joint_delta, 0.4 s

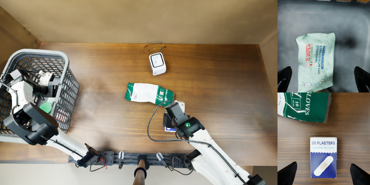R joints 31 65 39 -48 11 32, 206 -165 94, 34 -2 -94, -5 -100 0, 89. L joints 43 118 94 -56 13 44, 346 521 89, 29 -5 -96, -5 -100 3, 95. Camera 55 7 898, 35 2 -94, 3 -100 -1

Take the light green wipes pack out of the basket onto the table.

R500500500500499500501 L503522468550481501501
